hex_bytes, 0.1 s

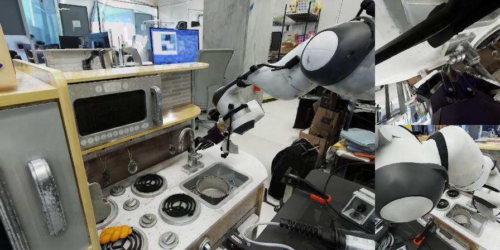R 19 438 838, -75 64 17, -54 -44 -72, 22. Camera 489, 0 35 94, 100 0 0

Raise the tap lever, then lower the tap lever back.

7EC8237BE8097FB744FEA
